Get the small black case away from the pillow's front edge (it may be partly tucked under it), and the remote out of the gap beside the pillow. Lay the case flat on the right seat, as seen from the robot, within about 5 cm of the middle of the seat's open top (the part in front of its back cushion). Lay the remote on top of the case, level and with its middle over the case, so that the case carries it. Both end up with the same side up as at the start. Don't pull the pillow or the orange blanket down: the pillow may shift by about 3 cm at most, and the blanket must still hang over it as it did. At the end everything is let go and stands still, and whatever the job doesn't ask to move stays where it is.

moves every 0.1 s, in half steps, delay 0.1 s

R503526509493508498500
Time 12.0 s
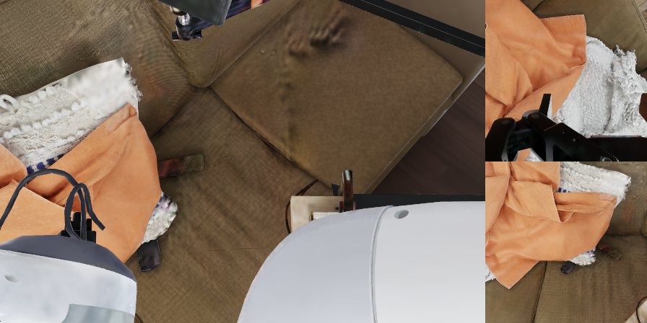C569 R429673258477597498508499400088e558576255

R504554518489514497500
R506588533484520498500
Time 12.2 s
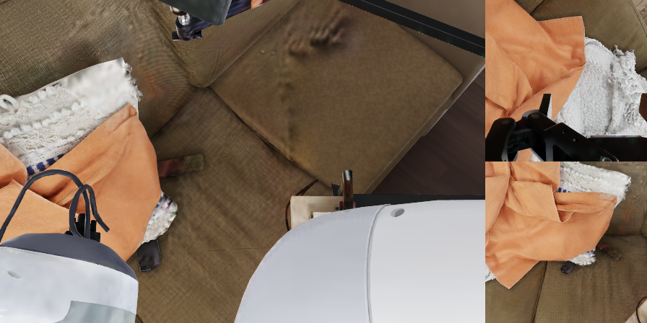C569 R430676259478598496504496400088e557576256

R506602536482526498500
R509606536482528501495
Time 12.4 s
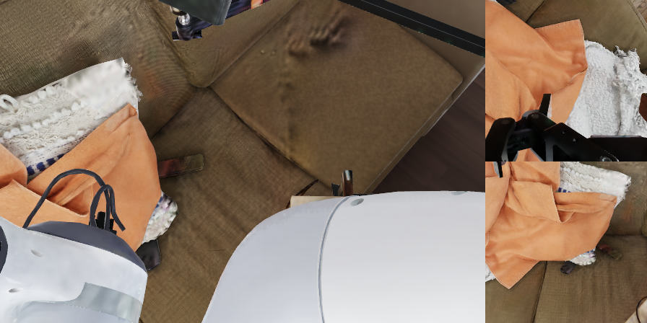C569 R430686263479597492496490401088e553576256

R508606537484528501495
R509606536486528502494
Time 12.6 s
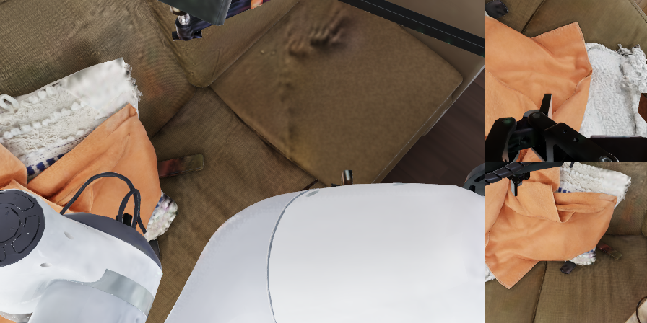C569 R432697267478597488485484402085e547576257

R509606536487528504500
R509606538491528505500
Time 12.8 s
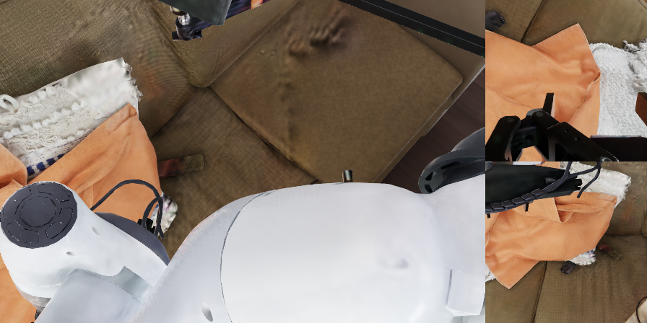C569 R433708271477596485474479406082e539577258

R512608536494528506500
R512606536498530504500
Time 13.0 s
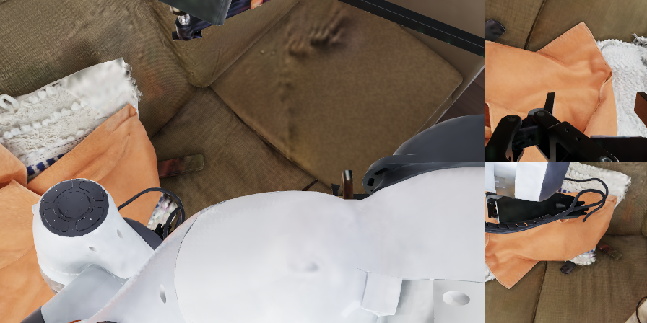C569 R435720275474595485464476410081e530579258

R509602536501530504500
R499560520501516504500
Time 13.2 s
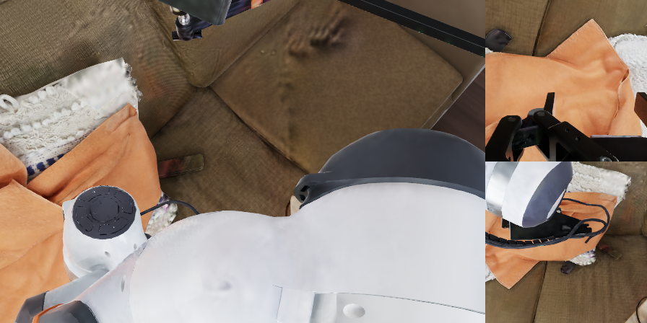C569 R437731279472595488454476414081e520583257

R504558521504516504495
R504532516504514504495
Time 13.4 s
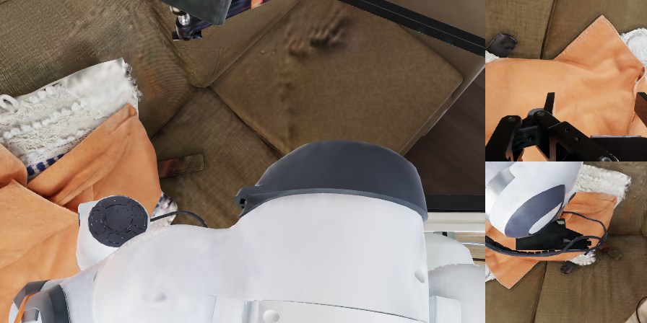C569 R437738281470595491449476417080e512587257

R512560522507516502500
R500546514504514502500
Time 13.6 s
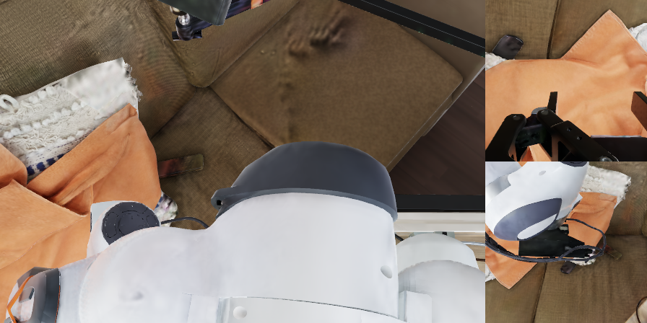C569 R439743283469595494445477420076e508589258

R505558523508518500500
R507546519507514499500
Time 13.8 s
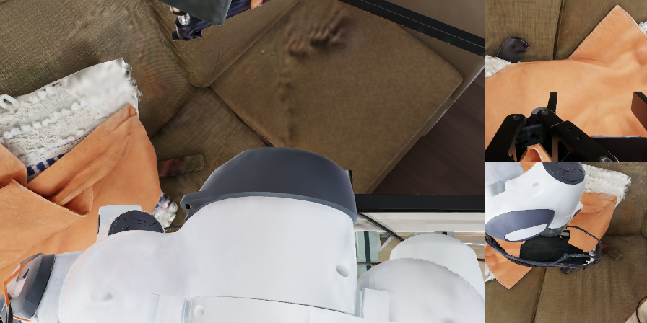C569 R440748285469595498440479423076e503593258

R512566524513520499500
R507546519508516500500
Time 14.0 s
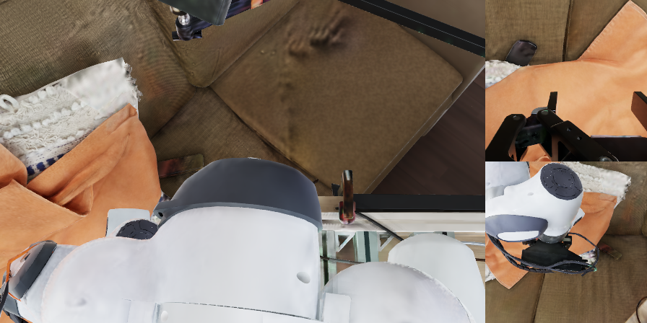C569 R441754287470595502435481426076e497598257

R509572527514520498500
R513592537516526496500
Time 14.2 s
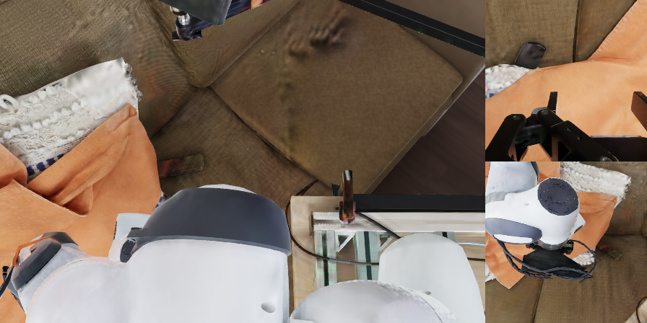C569 R443759289471595508430484430076e492603253

R514614541520526495500
R512616538517526495500
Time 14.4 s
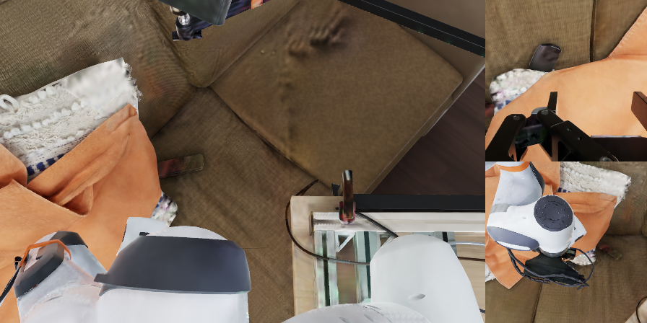C569 R445770293474595516423490437076e485613246

R503604541514524495500
R500602544511520495500
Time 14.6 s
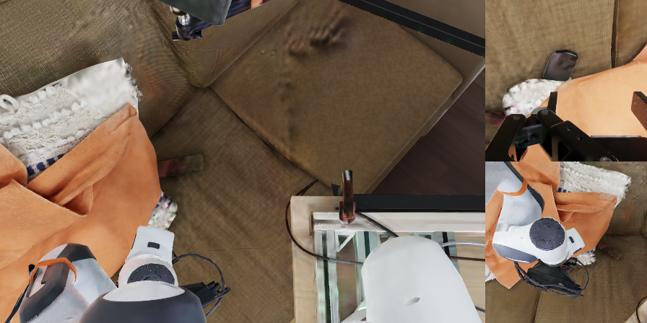C569 R447782296478595524418495444076e479627239

R496590540509514497500
R494578528506510497500e482594490
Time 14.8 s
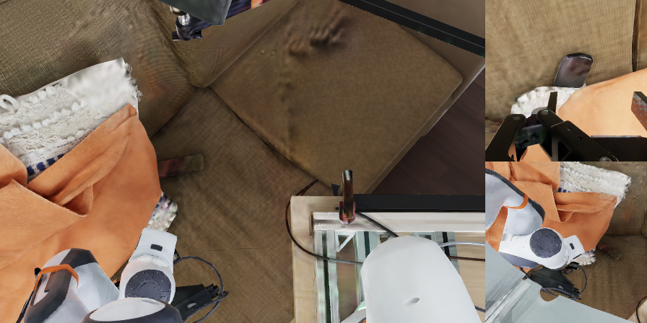C569 R447793301482594528414499449076e475639238

R490550518503506500500
R488536514
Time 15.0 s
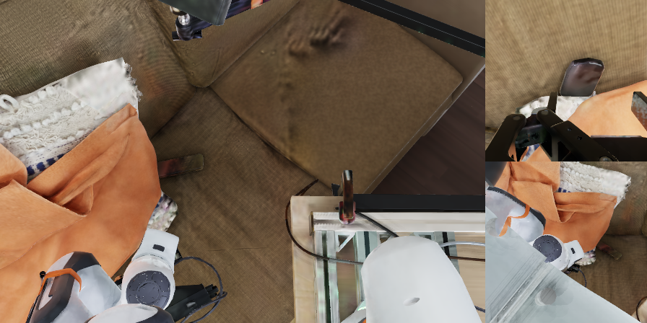C569 R447800303483594530412500452076e473647237

R493516507
R497504506
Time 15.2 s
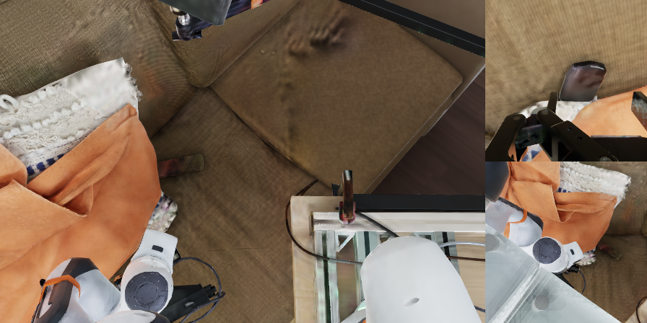C569 R446803304483594531412500452076e473651237

R499498501
hold
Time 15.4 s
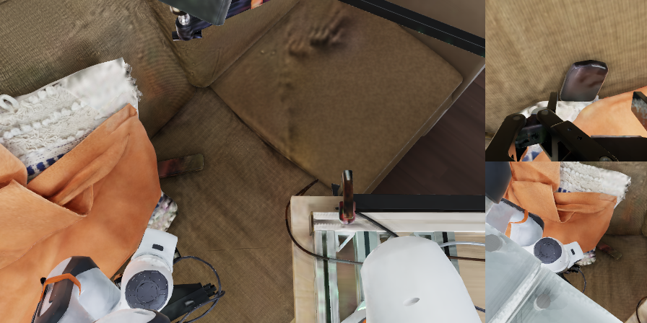C569 R446804305483594531412500452076e473652237

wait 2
R500504500501504501500
R499510501503506500500
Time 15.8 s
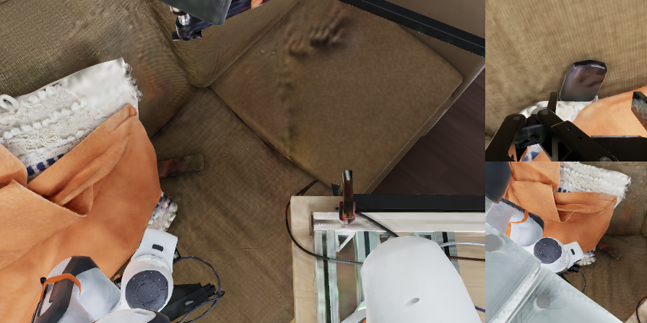C569 R446804305483594531412500453076e473652237

R500516503503508500500
R498518504503508500500
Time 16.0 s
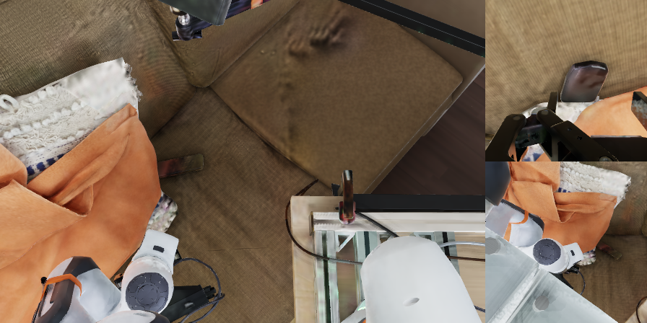C569 R446805305483593532411500455076e473653237

R501510501e503520486
R497510503503504500500e503518483
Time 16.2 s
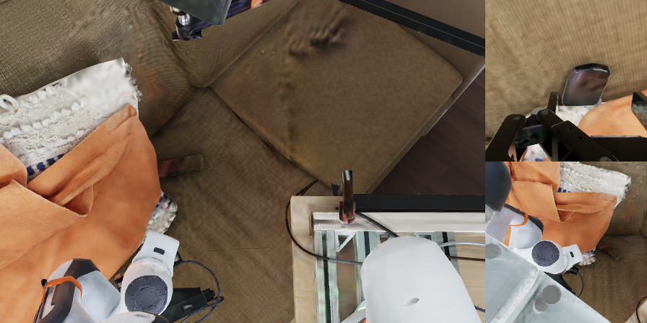C569 R446806305484593533410500457076e473655236

R497512503503504500500
R500518503503504500500
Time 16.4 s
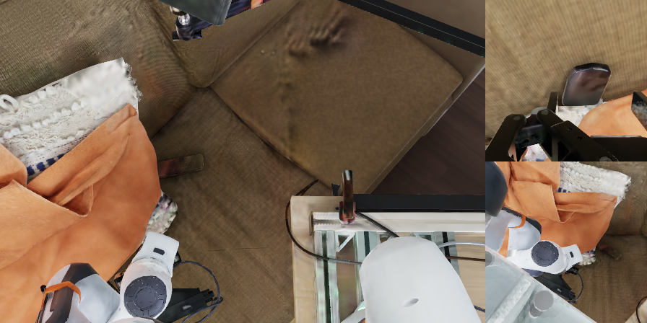C569 R446807305484593534409500458076e473657235

R498516507501506501500
R497508506
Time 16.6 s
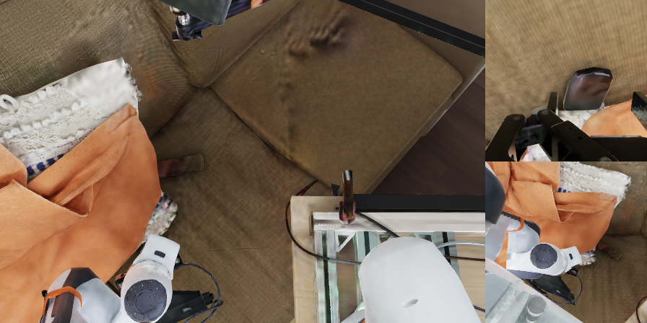C569 R446809305485593535409500459076e473659235

R497508506501502499495
R498512504501502499495
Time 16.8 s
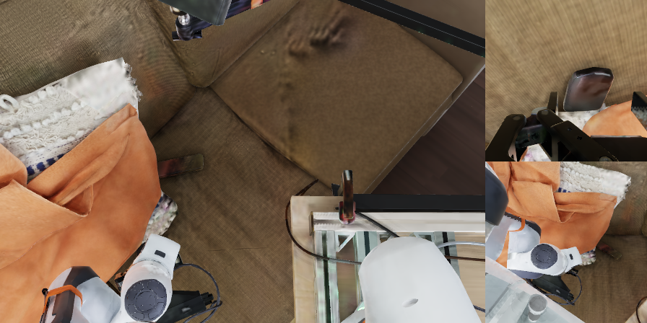C569 R446809306485592535408500460075e473660235

R498518504e503524494
R500518506500504500500e503526494
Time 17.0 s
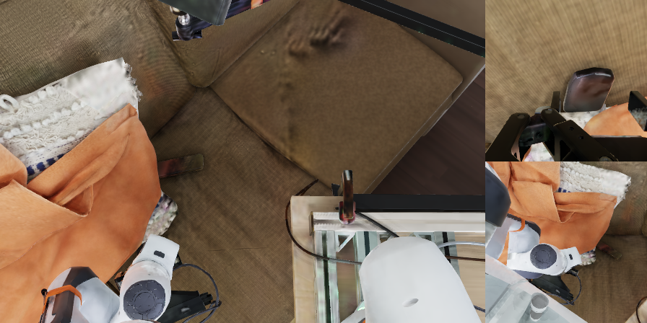C569 R446810306485592535408500461071e473661235

R500512503
R496510504
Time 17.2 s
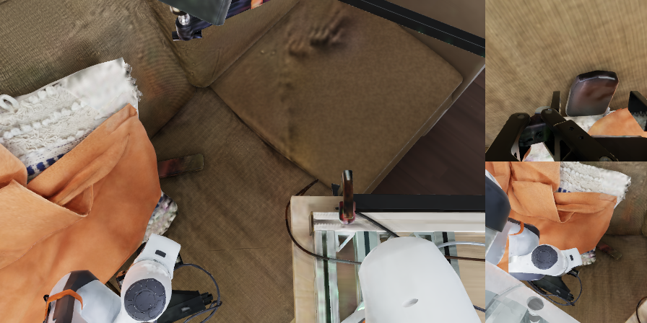C569 R446812306486593535408500462071e473663235

R496510507503502500500
R497514508
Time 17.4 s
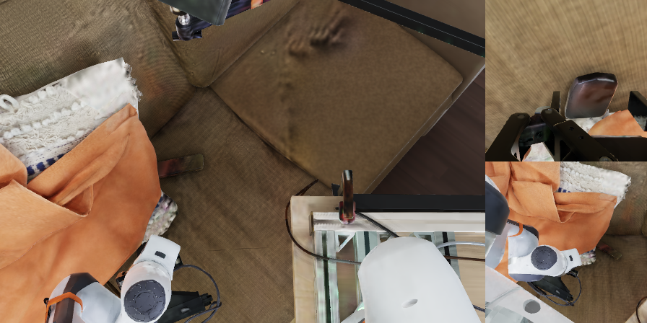C569 R446813306486592535407500462071e473664234

R497518506
R498512504
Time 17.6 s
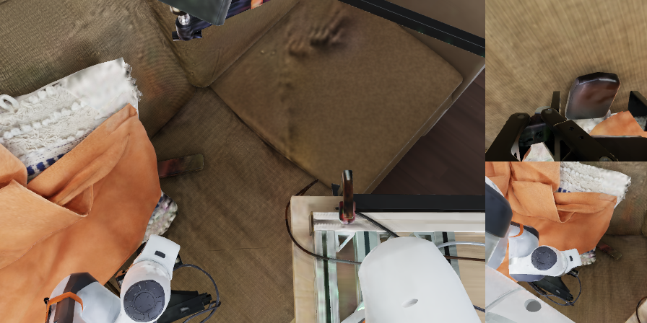C569 R446814307486592536407500462071e474666235

R497510506
R497512506
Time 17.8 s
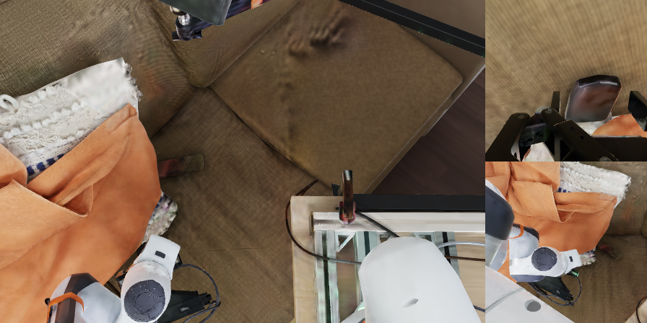C569 R445815307486592536407500462071e474667235

R497516506
R500518506500502500500
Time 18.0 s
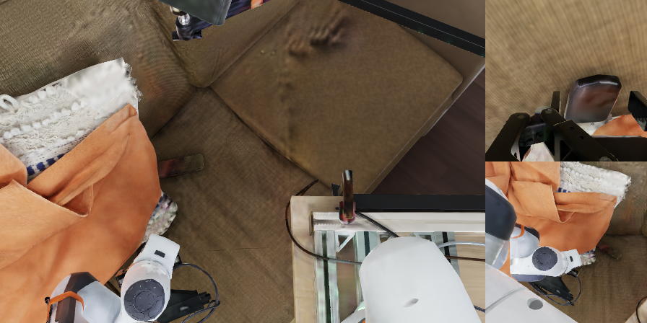C569 R445816308486592536407500462071e474668236

R498510504
R498510504
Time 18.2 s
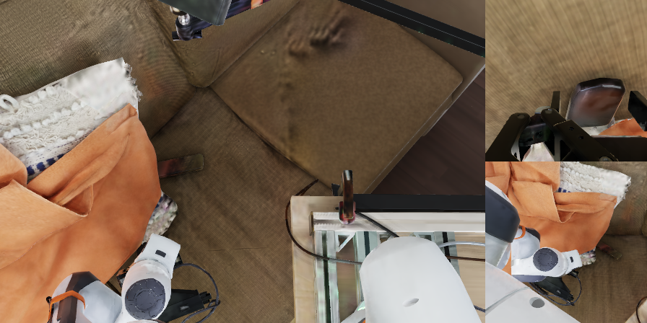C569 R445818308486592536407500463071e474670236

R497512506
R498514507
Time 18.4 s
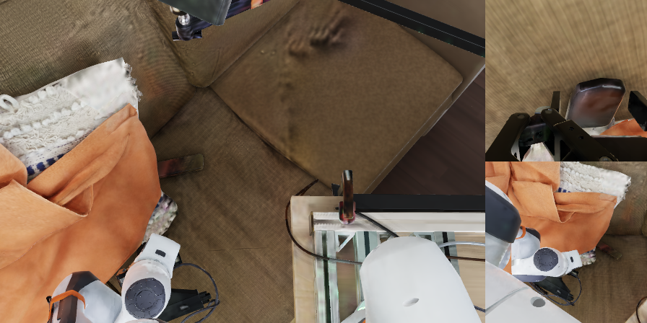C569 R445818309485592536407500463071e474670237

R498514507
R497514506
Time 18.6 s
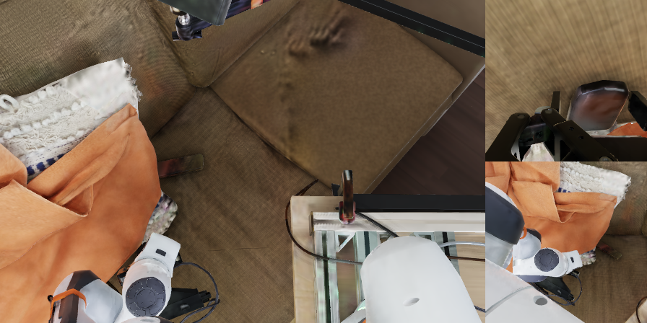C569 R445820309485592536407500463071e474672237

R498514504
R500500500
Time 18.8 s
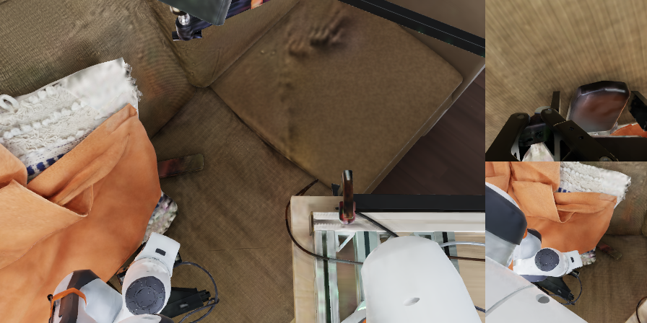C569 R444820310486592537407500463071e474672238

hold
hold
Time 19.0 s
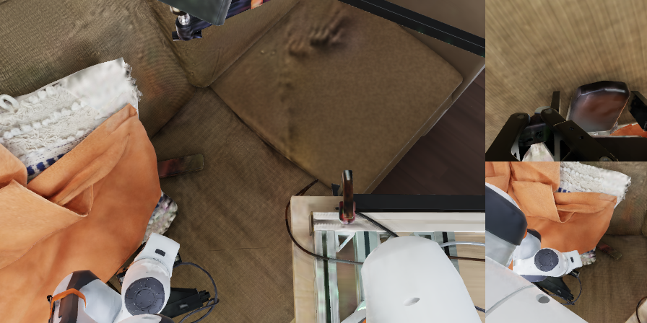C569 R444820310486592537407500463071e474672238

hold
R500496500
R500492500
R500494500500500500460
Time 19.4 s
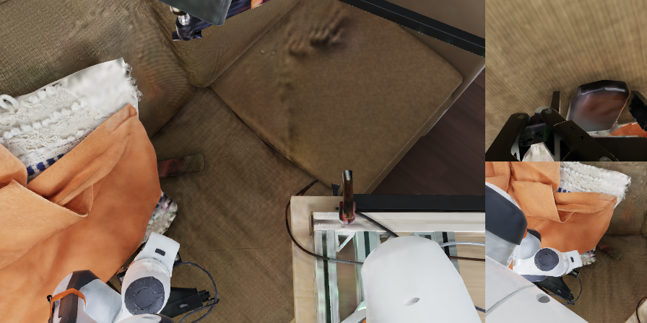C569 R444820310486592537407500463071e474672238

R500498500500500500460
R501502499500500500460
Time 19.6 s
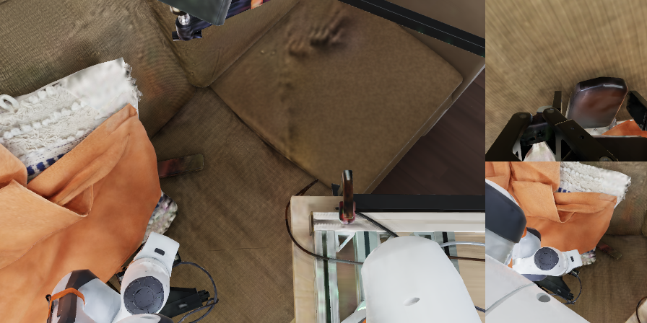C569 R444819310486592537407500463064e474671238

R500502500500500500460
R501502501500500500460
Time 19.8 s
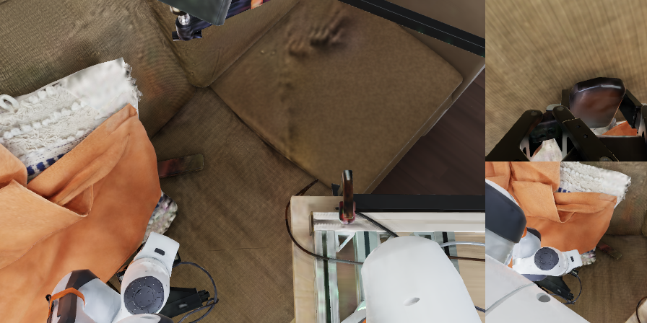C569 R444819310486592536407500463054e474671238

R501502501500500500460
R501502501500500500460
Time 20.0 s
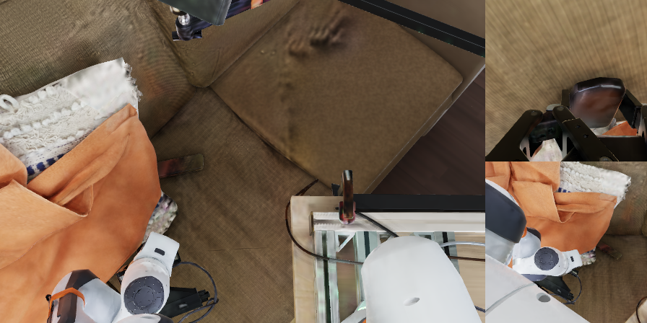C569 R444819310486592536407500463054e474671238

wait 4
R506498494
R512496489
R522496479
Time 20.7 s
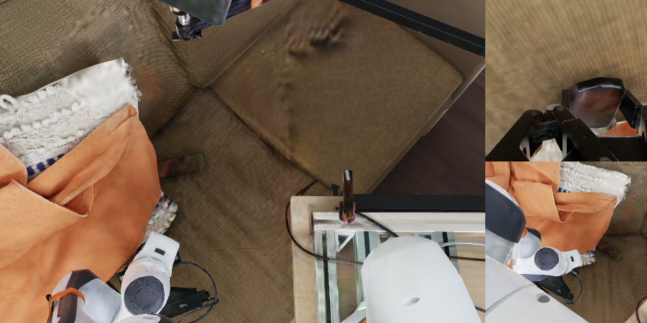C569 R445819309486592536407500463054e474671237

R523496472
R523496469
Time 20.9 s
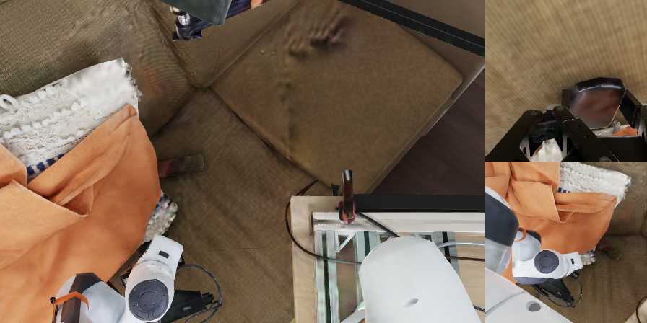C569 R447819308486592536407500464054e474671235

R521496472
R535484473
